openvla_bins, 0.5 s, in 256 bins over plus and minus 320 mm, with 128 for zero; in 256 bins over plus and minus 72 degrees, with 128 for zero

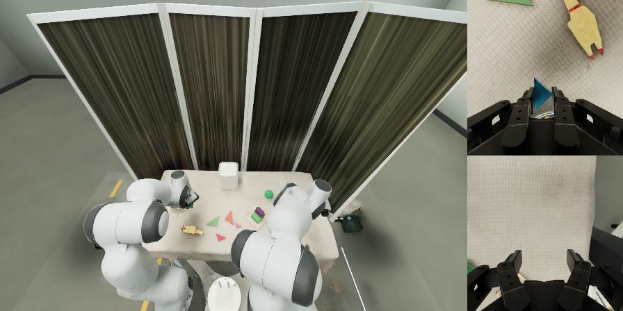R 378 353 983, -1 69 72, -5 72 -69, 61. L -287 323 1140, 0 69 72, -71 51 -49, 22. Camera 1147, 0 -69 -72

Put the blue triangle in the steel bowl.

128 128 128 128 128 128 183 87 120 150 128 128 128 0
